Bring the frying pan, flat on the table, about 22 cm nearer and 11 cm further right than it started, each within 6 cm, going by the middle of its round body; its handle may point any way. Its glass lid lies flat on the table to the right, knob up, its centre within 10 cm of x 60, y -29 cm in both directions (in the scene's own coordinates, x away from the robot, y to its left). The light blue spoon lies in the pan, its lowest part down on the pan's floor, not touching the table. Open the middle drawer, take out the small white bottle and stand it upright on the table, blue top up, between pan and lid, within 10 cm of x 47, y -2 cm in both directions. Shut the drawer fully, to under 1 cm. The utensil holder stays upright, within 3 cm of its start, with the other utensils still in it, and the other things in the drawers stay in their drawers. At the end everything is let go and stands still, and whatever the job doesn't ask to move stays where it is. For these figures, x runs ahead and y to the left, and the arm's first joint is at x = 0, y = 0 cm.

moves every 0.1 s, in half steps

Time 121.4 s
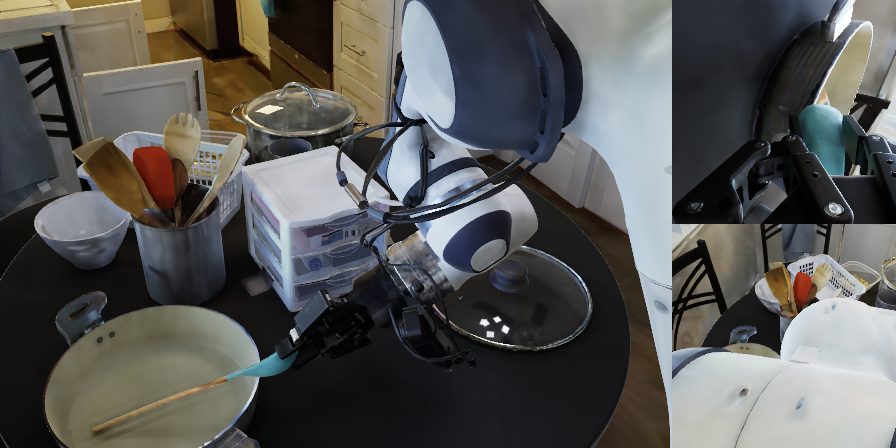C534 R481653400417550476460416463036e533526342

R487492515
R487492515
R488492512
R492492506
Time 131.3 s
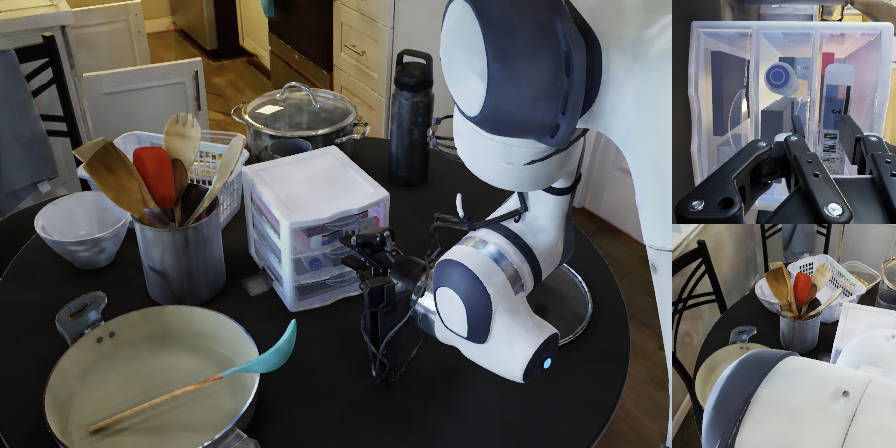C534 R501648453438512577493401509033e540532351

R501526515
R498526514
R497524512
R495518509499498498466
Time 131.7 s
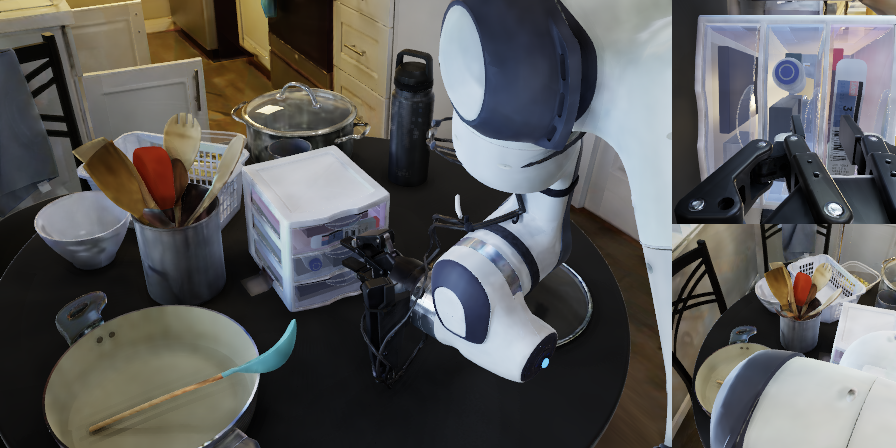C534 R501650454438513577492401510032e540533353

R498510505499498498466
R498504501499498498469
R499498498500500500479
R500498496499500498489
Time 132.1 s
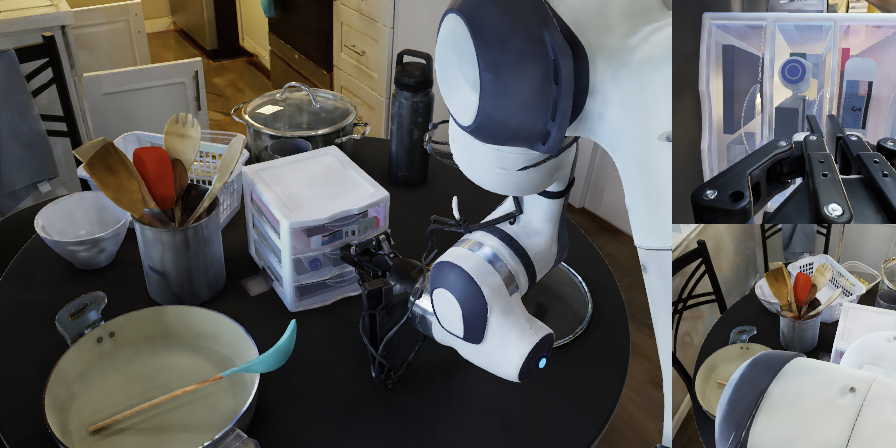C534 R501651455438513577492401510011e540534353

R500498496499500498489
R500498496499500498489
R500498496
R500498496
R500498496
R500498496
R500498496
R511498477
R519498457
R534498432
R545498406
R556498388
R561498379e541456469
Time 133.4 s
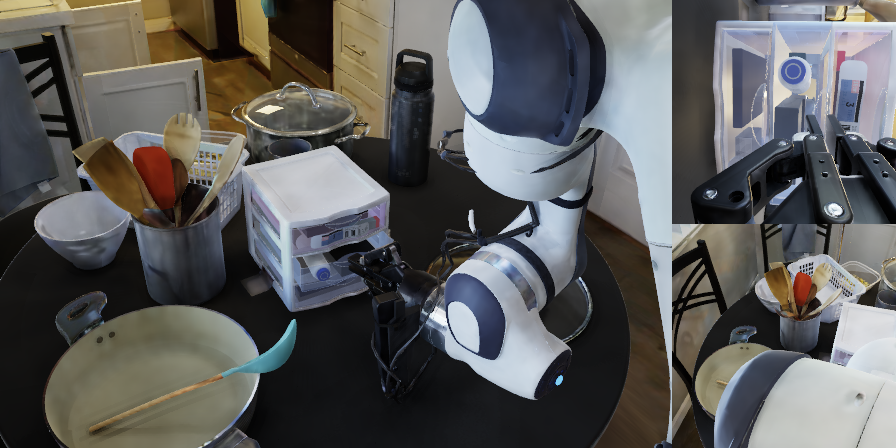C534 R505651447438512577492401510011e542532352

R562498376e542458468
R564498375
R562498376
R561498379
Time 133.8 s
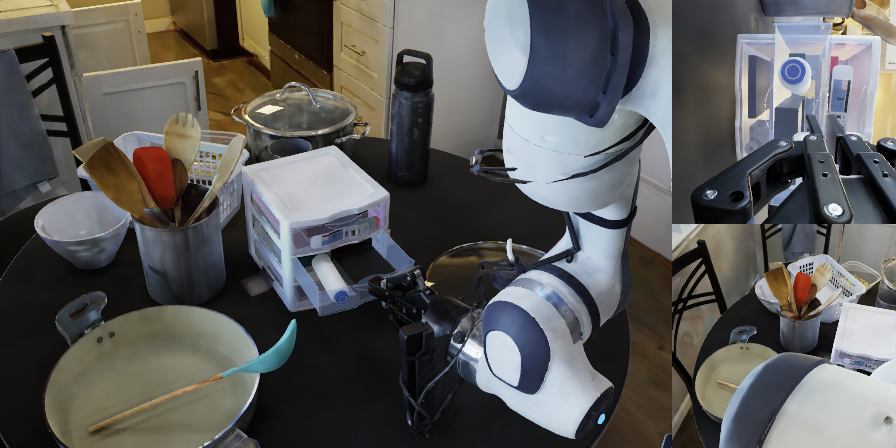C534 R512651434437512577492401510011e547528349

R555498390
R548498403
R536498429
R526498449
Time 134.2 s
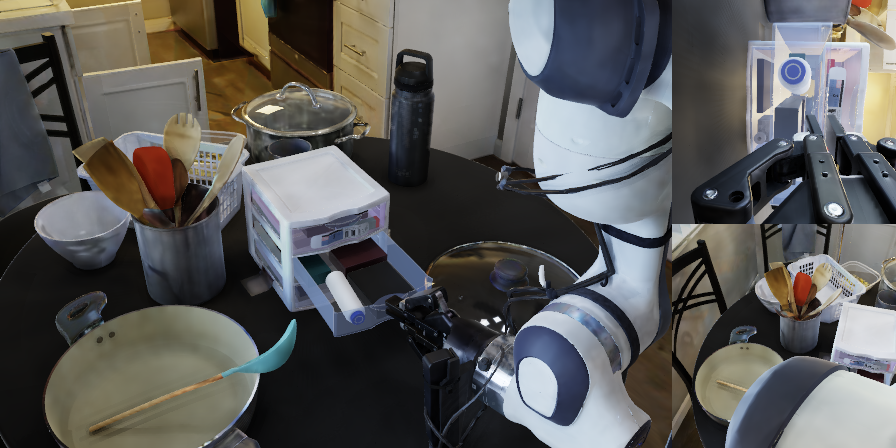C534 R517651424437512577492401510011e550526348

R518498464
R515498471
R513498476
R510496484
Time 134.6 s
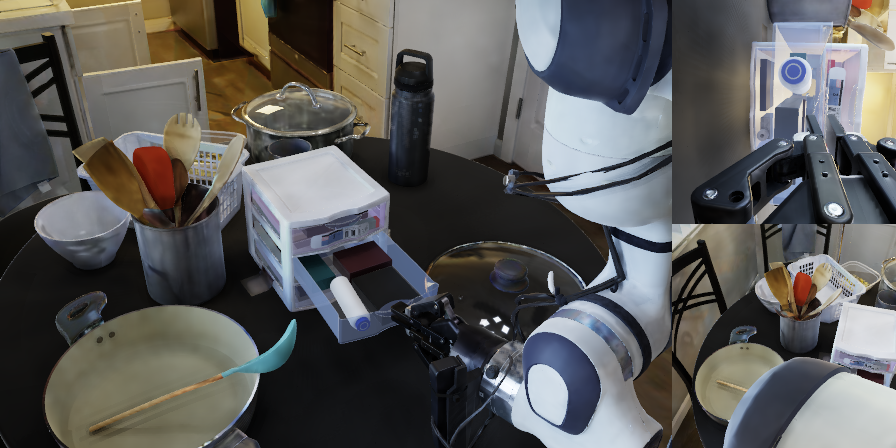C534 R518651421438513577492401510011e551525347

R506498490
R502498495
R502496499
hold
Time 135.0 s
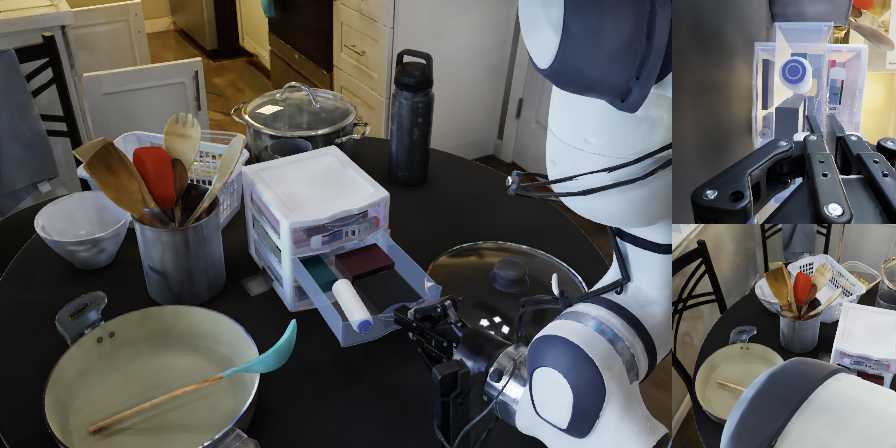C534 R519651419438514577491401511011e551524346

R499496503
R497496504
R498496505
R498496505
R498496505
R498496505
R498496505
R498498505
R498498505
R498498505
R498498505
R498498505
R498498505
R498498505
R498498505
R499498503501500502524
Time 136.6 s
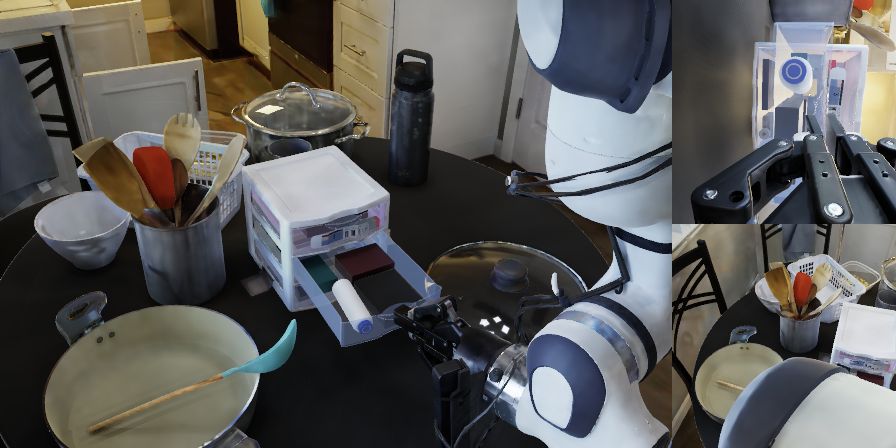C534 R519651419438514577491401511011e551524346

R499498503501500502524
R501496502501500502523
R501500497499500503514
R511500472497500499505
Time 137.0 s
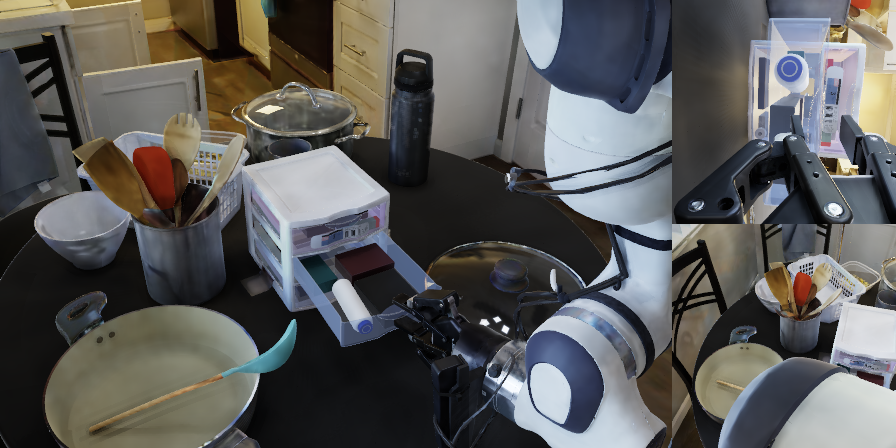C534 R519651421438513577491401510034e551524345

R521500452496498497500
R522484449496494482500
R516466452493488468500
R505440464491482451500
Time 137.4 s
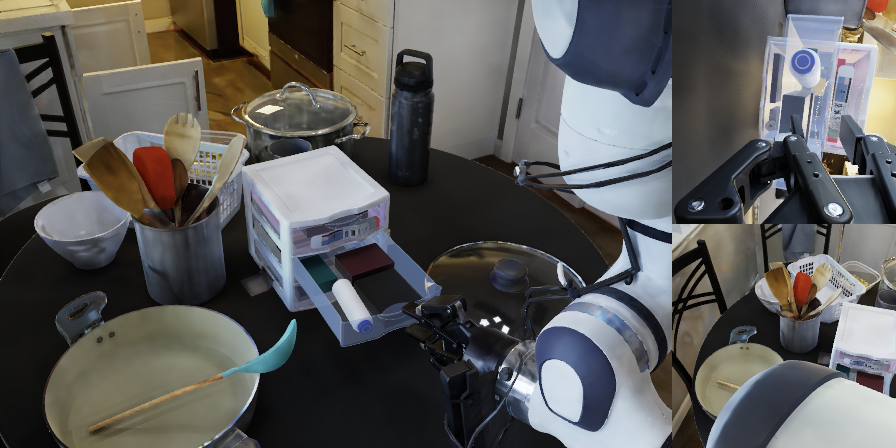C534 R522652418438523575480403512034e552520340

R496416473492476442500
R489410477492472435500
R487414482496468433500
R476446496501460433500
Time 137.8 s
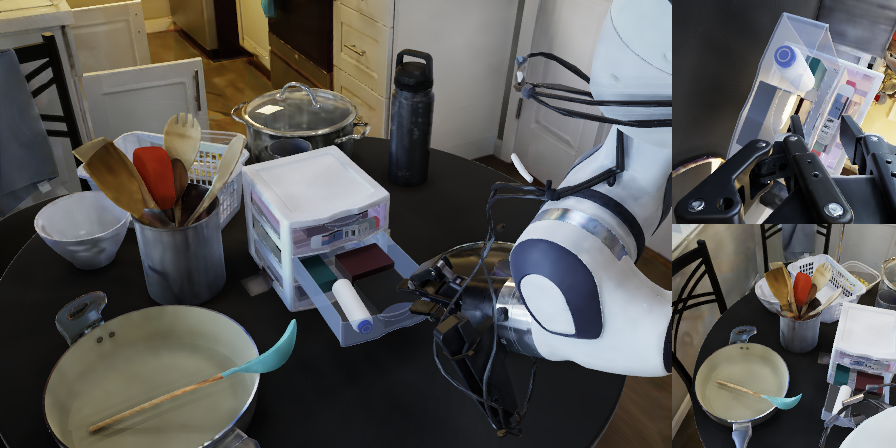C534 R521640417441546566448416512034e555509319

R467480510503454434500
R457514521504450436500
R452538530504448436500
R449550536504446436500
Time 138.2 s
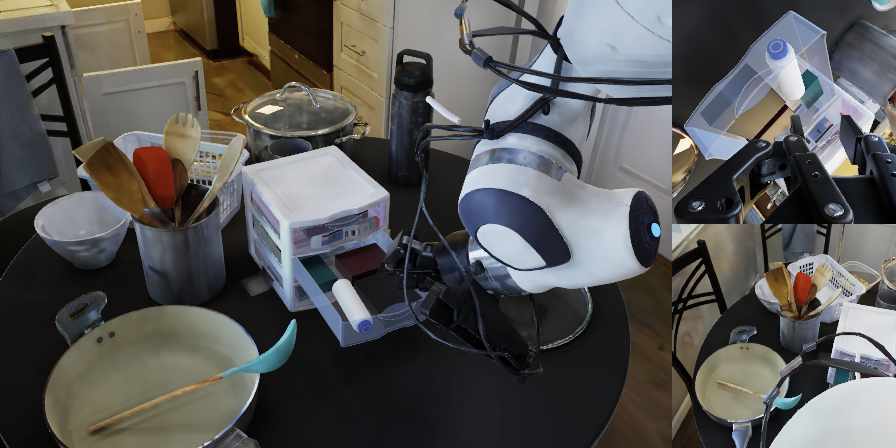C534 R515636420444562555423436494034e554508315

R450560543503446434500
R450564544504446436500
R453564545502450437500
R459562540500456446500
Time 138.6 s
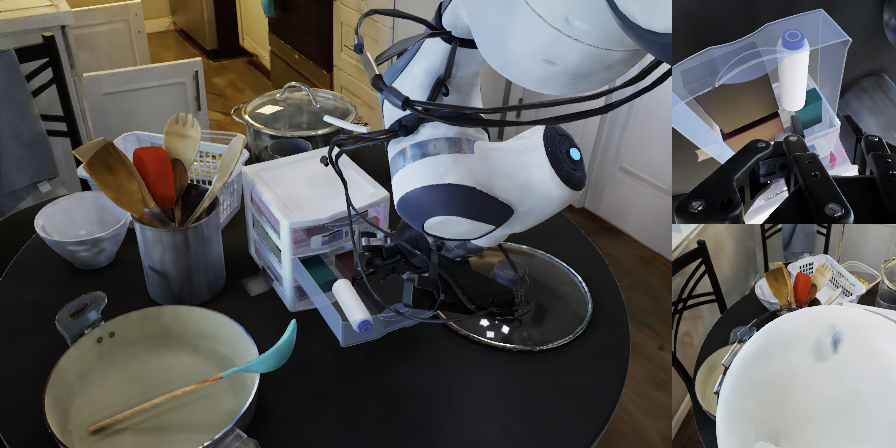C534 R507639426453577544412464469034e547510321

R463558534499464453500
R474552524498474465500
R484548517496480473500
R493544508496488482500
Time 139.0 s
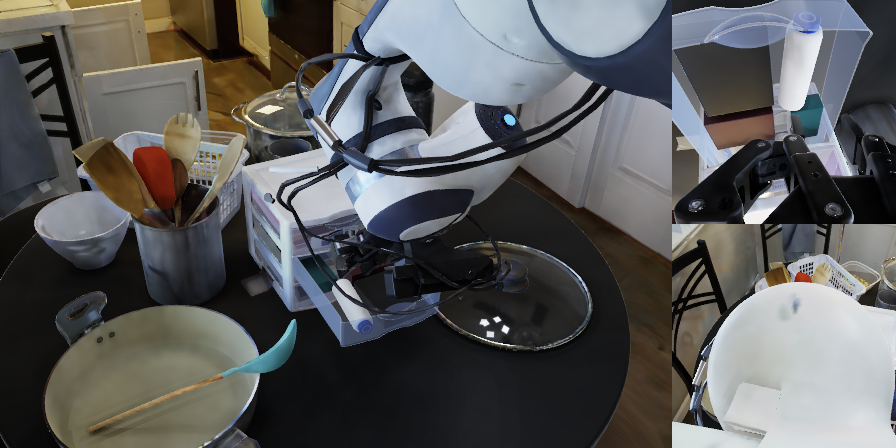C534 R503642431461583540412480457034e542513325

R500540500495492489500
R503536496495496494500
R504536494493496495500
R504534494494496496500
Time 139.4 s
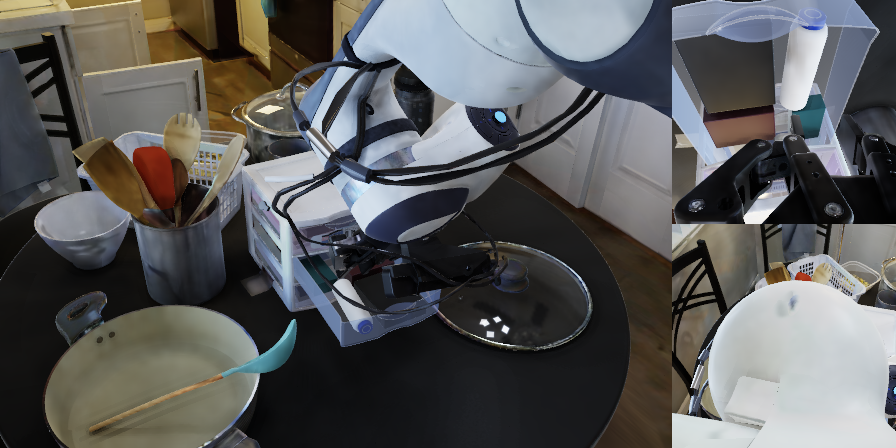C534 R503642431463584540412482456034e541514326

R503534492494498496500
R504532494494498496500
R500522496
R499512498
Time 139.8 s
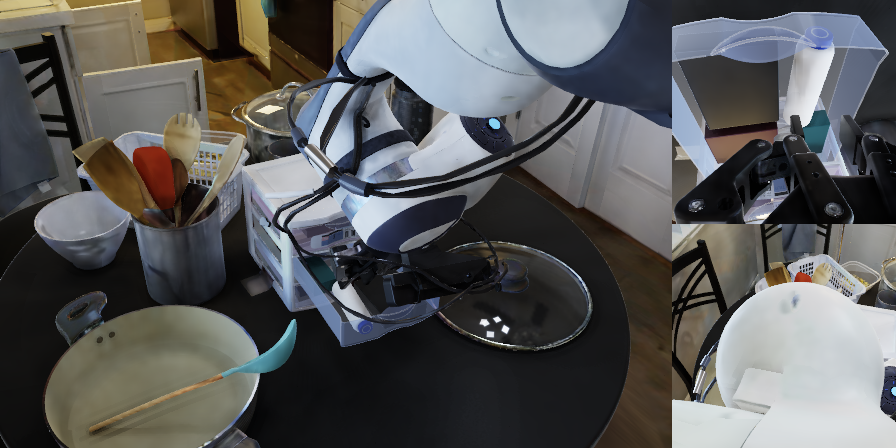C534 R503647430465586538412483455034e540515328

hold
R498496501
R498494501
R500494500
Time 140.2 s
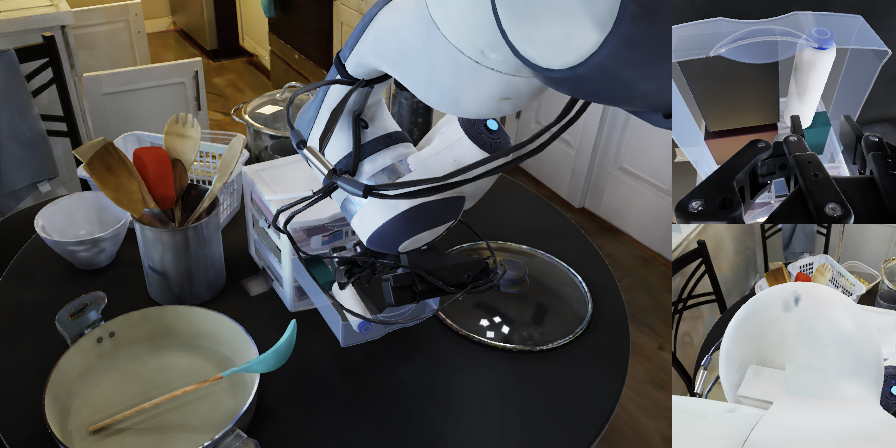C534 R503647431465586538412483455034e540515328

R499496498
R498496496
R498496496
R498496496
R498496496
R500496496
R501496497
R501496497
R501496497
R501498497
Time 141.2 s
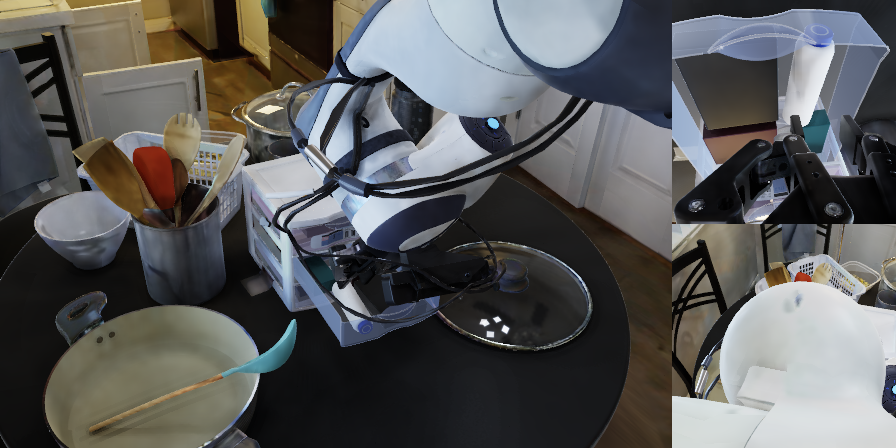C534 R503646431464585537412483455034e540515328

R501498497
R502500495
R502502495
R502502495
R503502496
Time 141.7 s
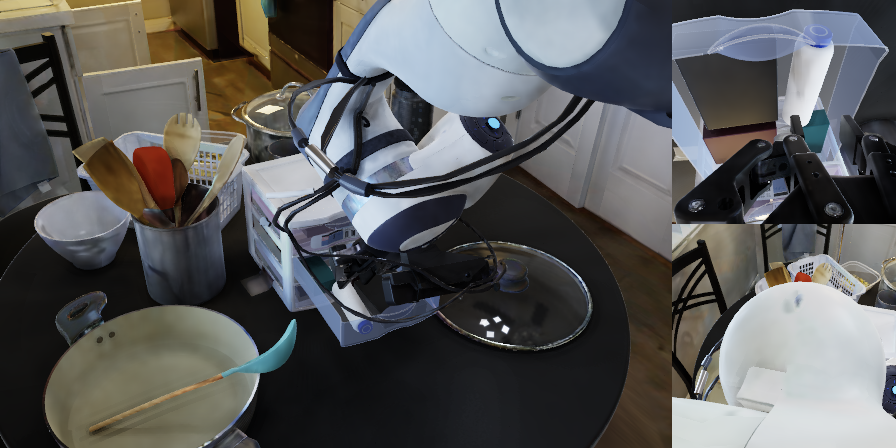C534 R503646431464585537412483455034e540515328

hold
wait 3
R504508498
R509516496
R509524496
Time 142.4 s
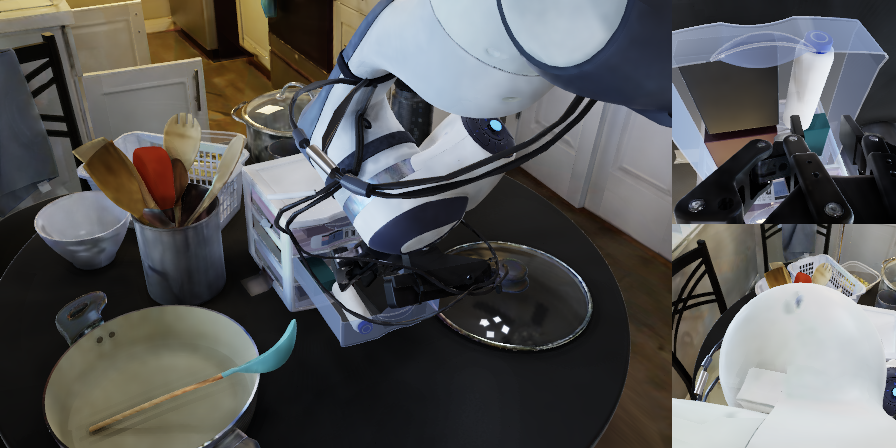C534 R504647430464586537412482455034e540515328

R508532498
R504536503
R501542506
R497548508
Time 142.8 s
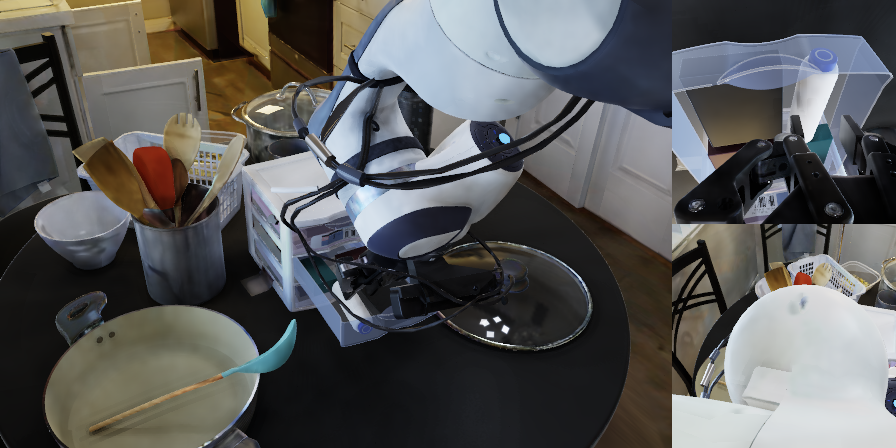C534 R505650428463585537413482455034e540516329

R495550513
R495540516
R494530521
R489522519
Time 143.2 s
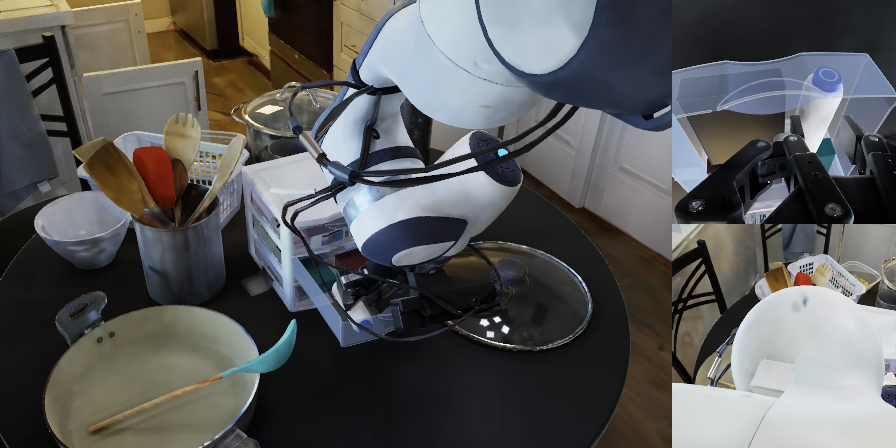C534 R505654427463586536413482455034e539517331

R486518516
R482516513
R481516511
R486520513
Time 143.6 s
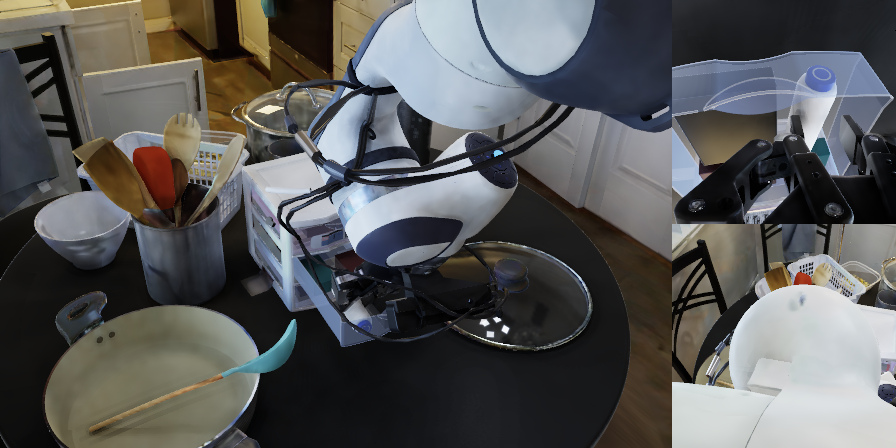C534 R503653427462585536413481455034e539517331

R492526515
R496532515
R497538517
R497538517
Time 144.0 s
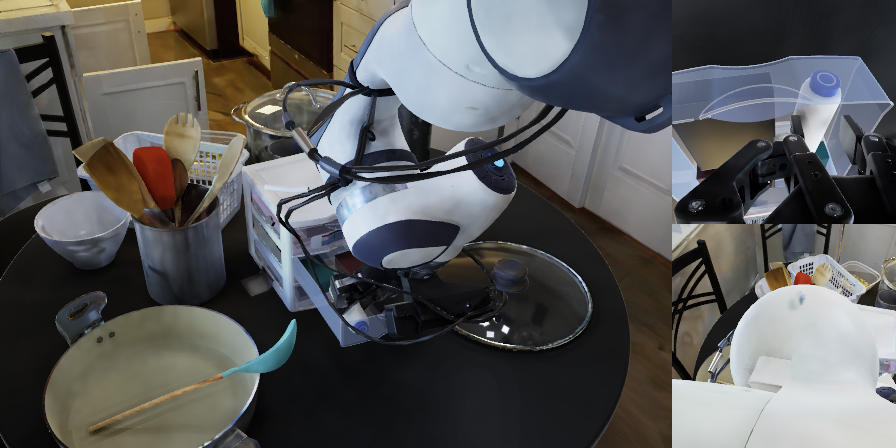C534 R503655426462585536413481455034e538518332

R495532518
R496526520
R495522518
R495518518
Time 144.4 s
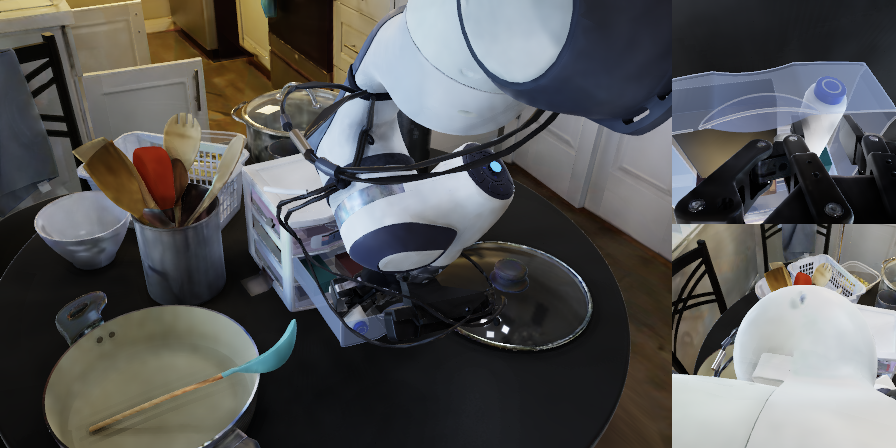C534 R503656427463585536413481455034e537519333

R497518517
R497518517
R498518514
R499514512
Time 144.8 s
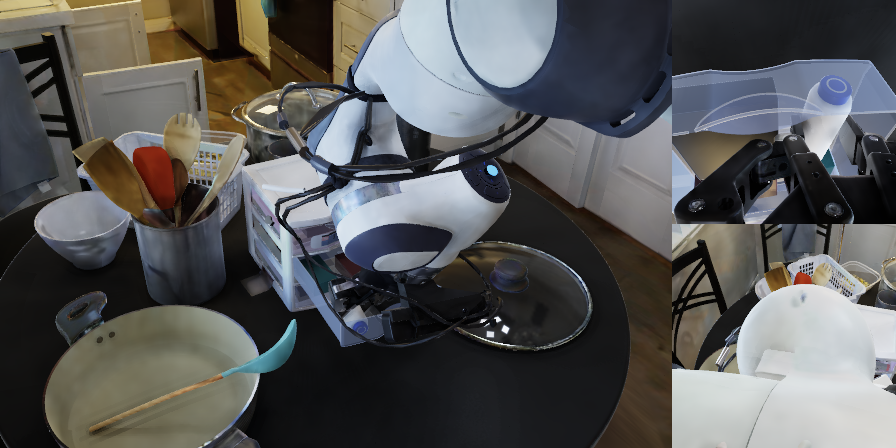C534 R502658428463585537413481455034e536520334

R502508508
R502502504
R503496501
R504496498
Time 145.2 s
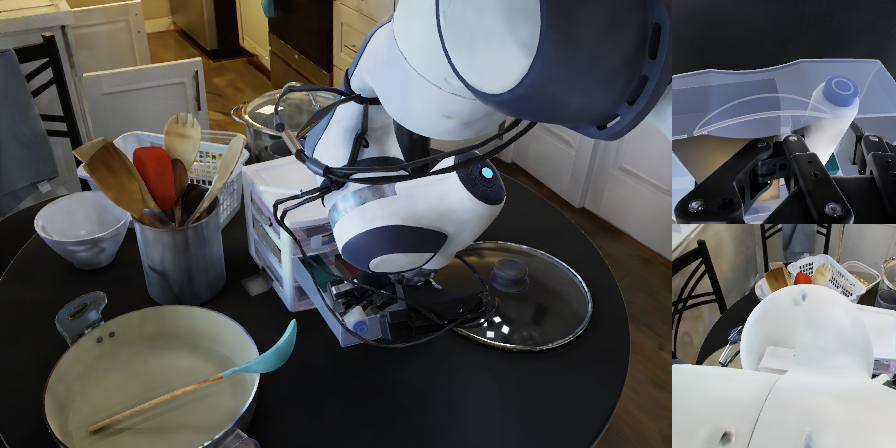C534 R502659429463585537413482455034e535521336

R503496496
R503496496
R500496496
R500496496
R500496496
R500496496
R500498496
R500498496
R500498496
R500498496
R500498496
R500498496
R500496496
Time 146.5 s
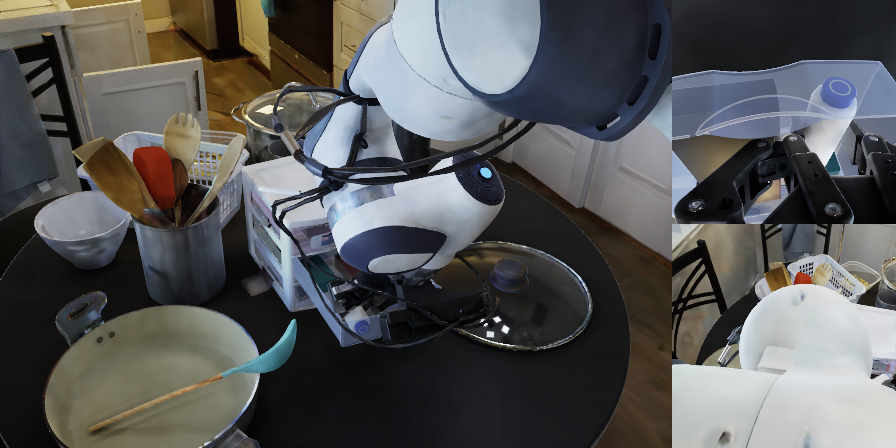C534 R503659429464586537412483455034e535521336

R501496497499500503465
R499496498501500502465
R500498500501500502468
R498498501501500502469
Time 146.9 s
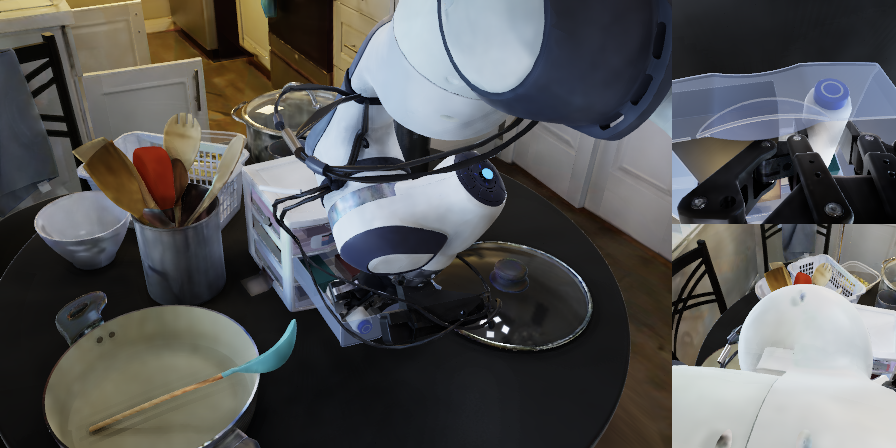C534 R503659428464585538412483456030e536520335

R498498501500498500470
R499498503500498500470
hold
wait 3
R500476504
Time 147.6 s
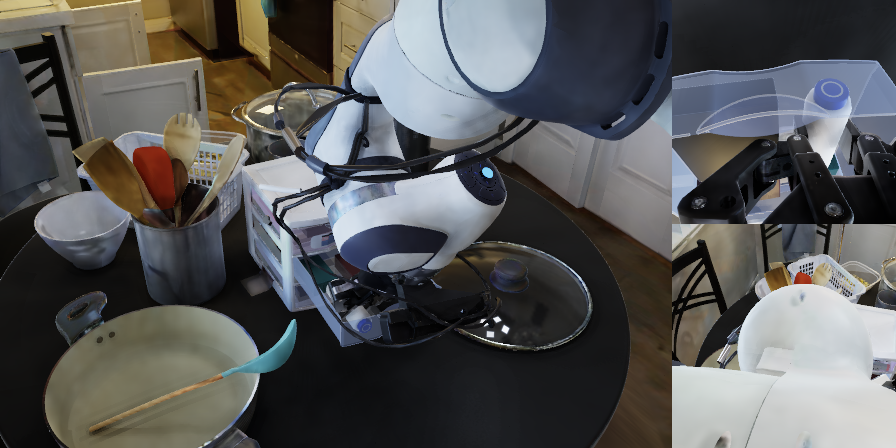C534 R503658429464585538412483455029e536520335

R500450509
R503412512497504504490
R507384510496508506490
R514394493491522518490
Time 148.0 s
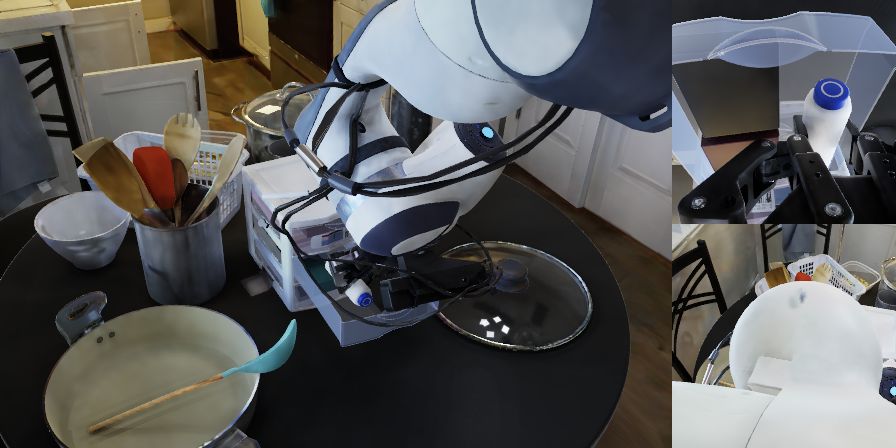C534 R503647432464585538412483455029e539516330

R516414474484536530490
R524446457476548543490
R529466450473556549490
R531476449469564555490
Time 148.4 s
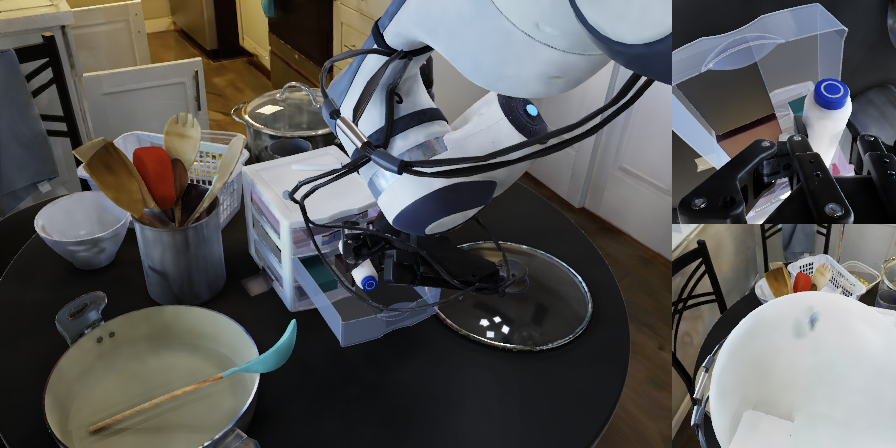C534 R506639427457582538410462478029e546511322

R530476452468568558490
R529472455468570558490
R527468455469570560490
R527468455469570560490
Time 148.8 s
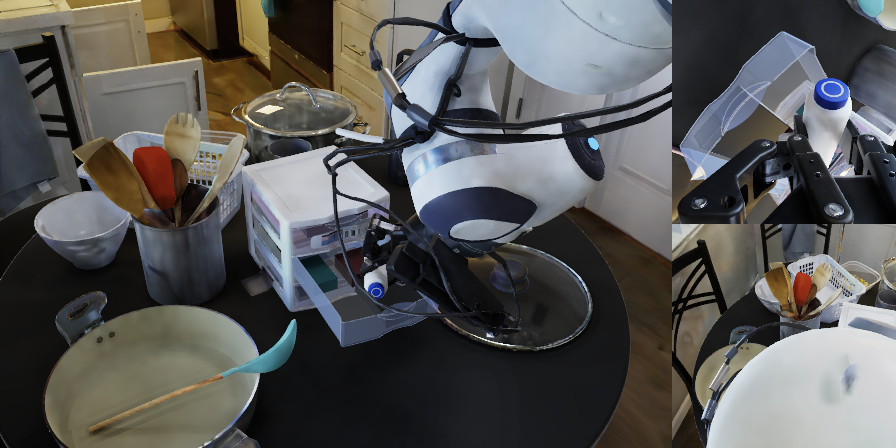C534 R510637420449575542423438515029e551508316

R528470457469570560490
R528478462465568560490
R527488464463568561490
R525500470461566561490
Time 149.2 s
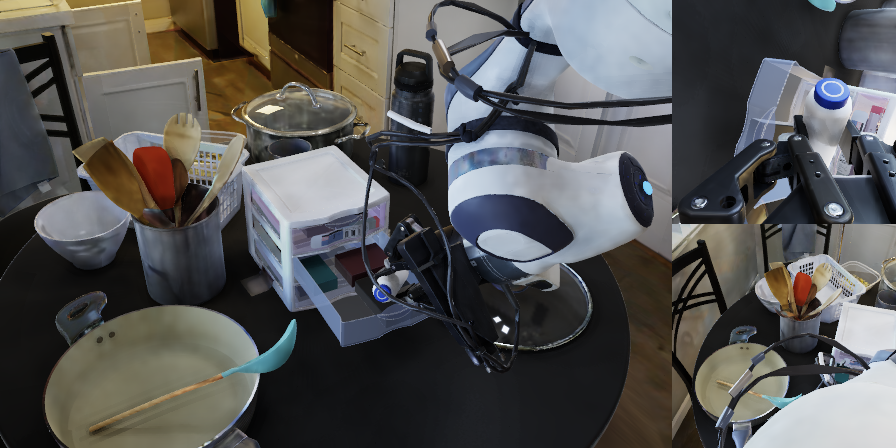C534 R514635414443567547453426549029e556507310

R525510474458564560490
R525516479457562561490
R527518482455562562490
R528520484455562562490
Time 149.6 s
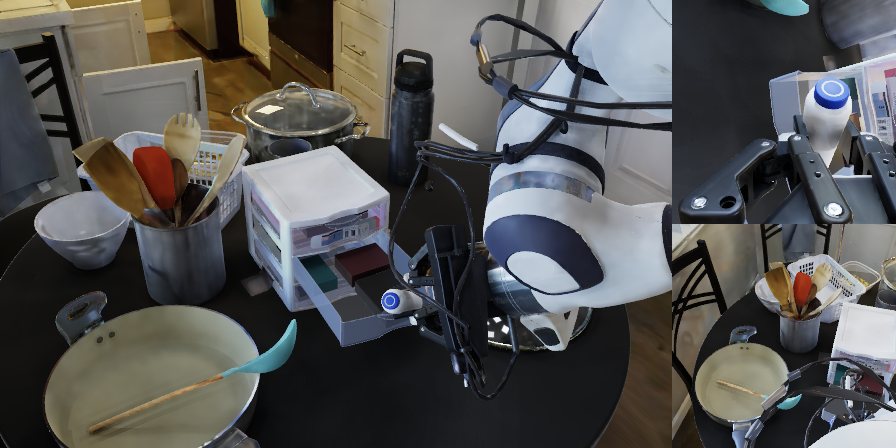C534 R517638409439561550492432573029e558506309

R529524486454562560490
R529526486454564560490
R528530489452564561490
R529534490451562560490
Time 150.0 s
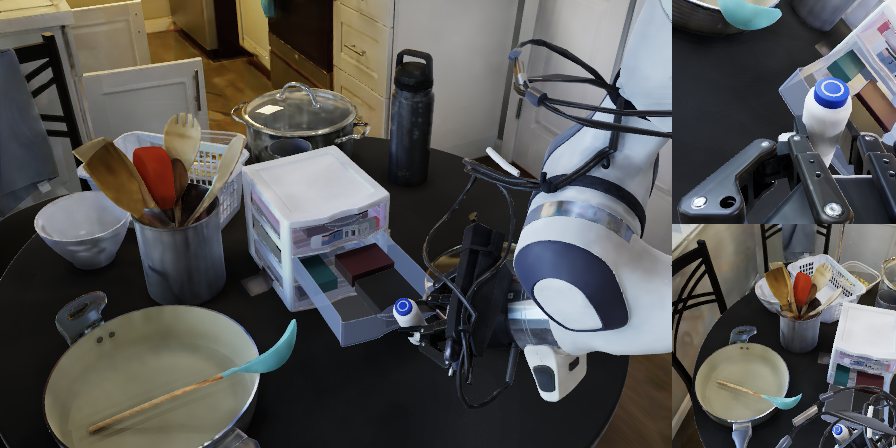C534 R520641404437554555533454583029e559506310

R531536491451562560490
R532536493456558555490
R531534496460554551490
R527544500467544541490
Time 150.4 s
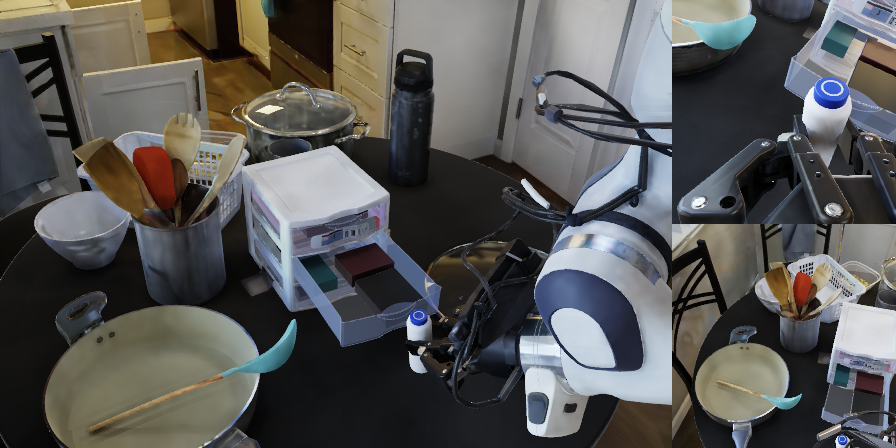C534 R523645401437550560562484577029e559507313

R525554506472538534490
R521570512481528520490
R519584515486520513490
R516584519492512506490
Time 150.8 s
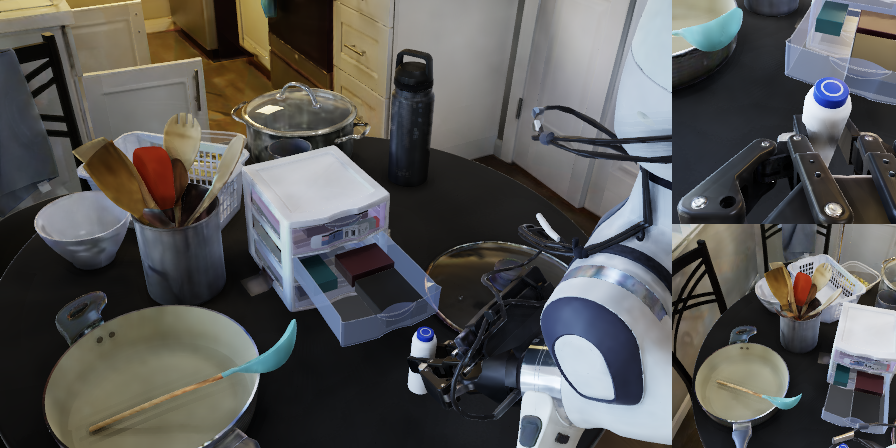C534 R523652399438547563570498571029e556510321

R518580523495510503490
R518568527497508499490
R516558528498508496490
R516542528498506496490
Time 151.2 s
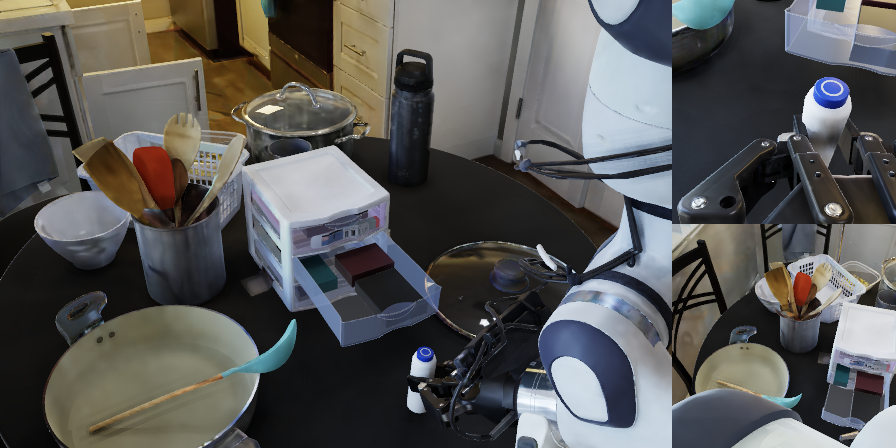C534 R524660399438548562571500570029e553514330

R513530527499506498490
R512520525
R511516523499506498490
R512516521499506498490
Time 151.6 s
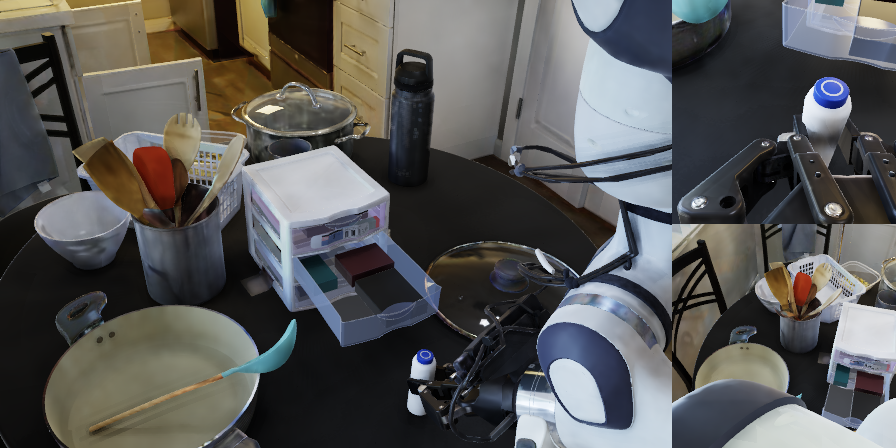C534 R524661399439548562571500570029e552515332

R512514521499506498490
R511514517
R506512513
R501510506
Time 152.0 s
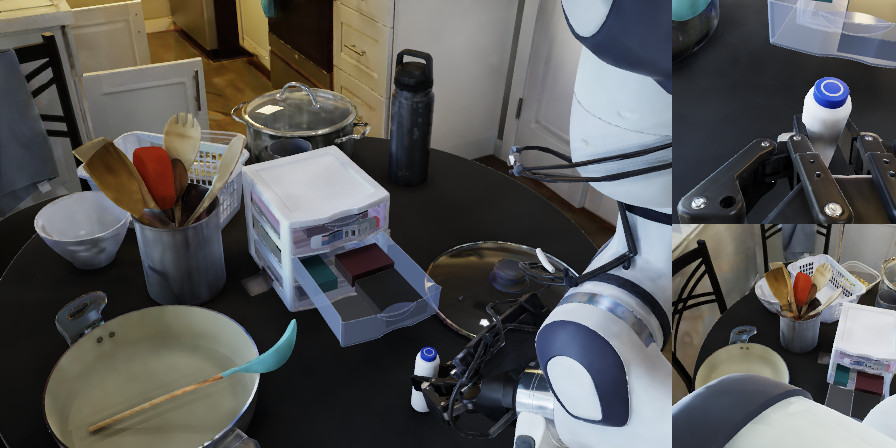C534 R526663402440549564573500568029e551516334

R499504503
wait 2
R501496497
R501496497
R501496497
R499496498
R499496498
R499496498
R499496498
R499496498
R499496498
R499496498
R499496498
R499496498
R501496497
R501498497
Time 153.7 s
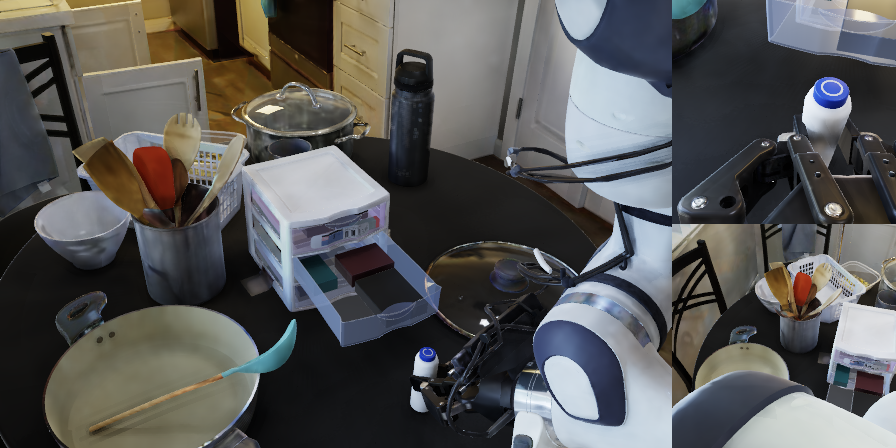C534 R526663402440549564573500568029e551516335

hold
hold
hold
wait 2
R500500500500500500530
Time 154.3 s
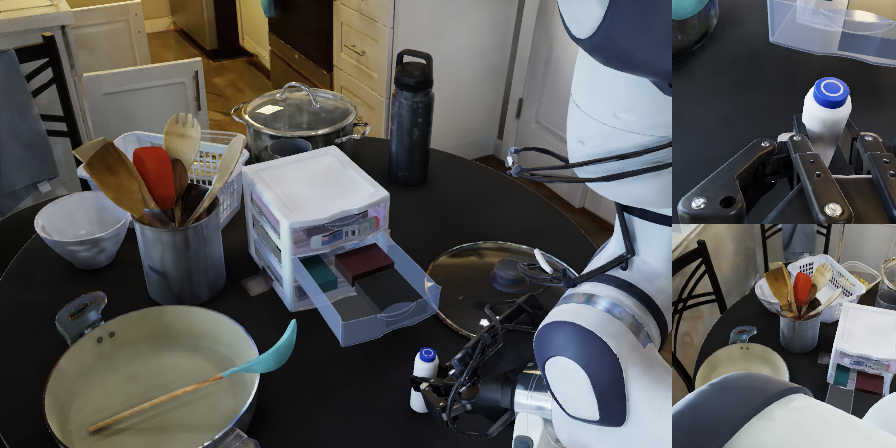C534 R526663402440549564573500568029e551516334

R500500500500500500530
R500500500500500500530
R500500500500500500522
R502476499495502494513
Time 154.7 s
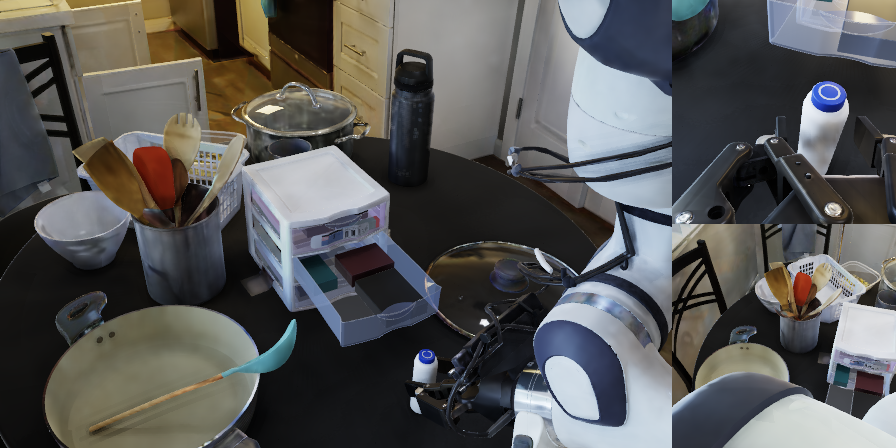C534 R526663402441549564573500568057e552515333

R502452499488506488500
R498414501479510484500
R488382503473512482500
R479392521470514479500
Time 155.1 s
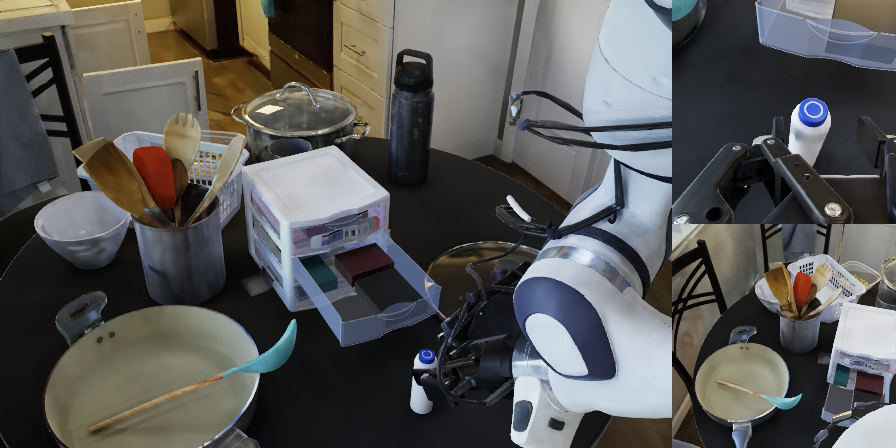C534 R528655402450563560576499565059e554510320

R474414537467516478500
R469466555466514476500
R468516567466514476500
R469558564473510482500
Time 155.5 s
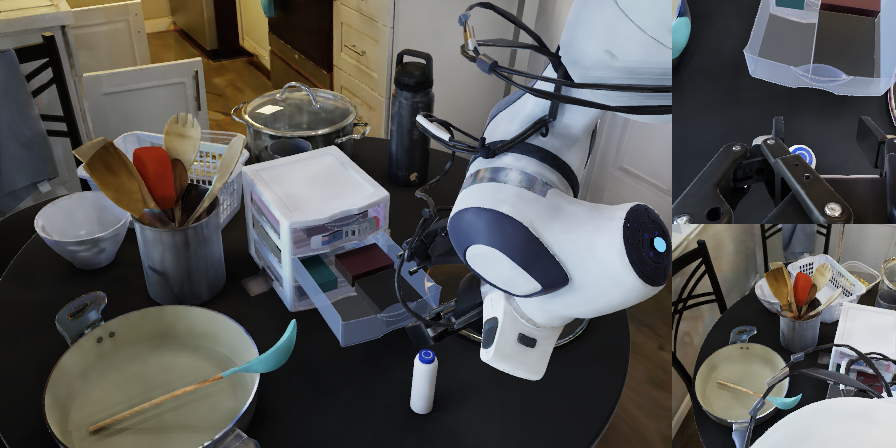C534 R525644408462575554581499558059e555507312

R472588556478506486500
R471594559485502492500
R471584563488500495500
R461562575492500497500
